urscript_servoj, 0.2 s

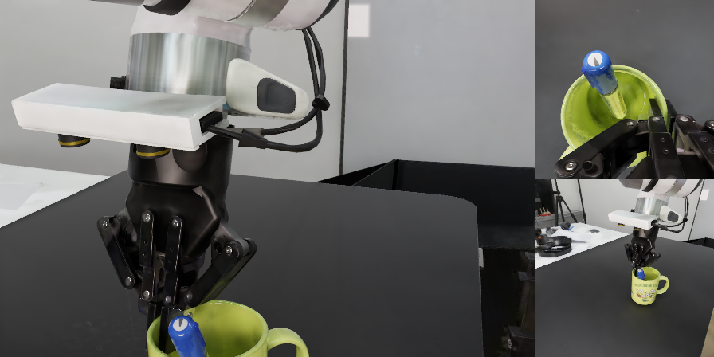R joints 9 18 -9 -142 42 155 59, 462 12 82, 3 25 -97, 99 -12 0, 8. Camera 264 328 316, 32 -90 -29, -94 -34 0
servoj([0.1529, 0.3135, -0.1503, -2.4746, 0.7358, 2.7103, 1.0237])
rq_move(233)

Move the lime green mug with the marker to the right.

servoj([0.1157, 0.2370, -0.2258, -2.4730, 0.6083, 2.6104, 1.0085])
rq_move(255)
